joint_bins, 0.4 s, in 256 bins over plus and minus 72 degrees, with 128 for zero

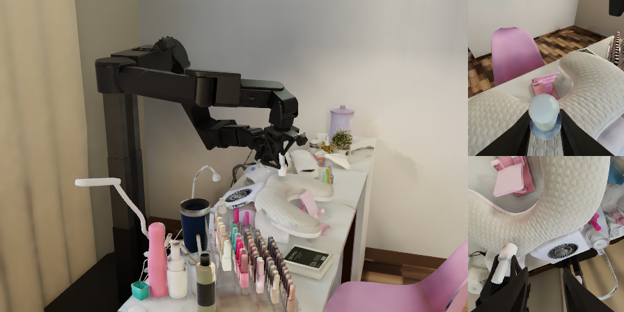R joints -91 17 100 -56 -118 -69 76, 569 -154 264, -13 10 -99, -52 -85 -1, 38. L joints 29 -4 -37 83 20 3 -36, 554 -41 181, 77 -51 -38, -56 -83 -1, 30. Camera 989 -1729 848, -32 88 -34, 94 34 0

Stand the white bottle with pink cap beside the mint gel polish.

127 131 128 124 129 129 127 97 133 112 138 124 142 116 122 0
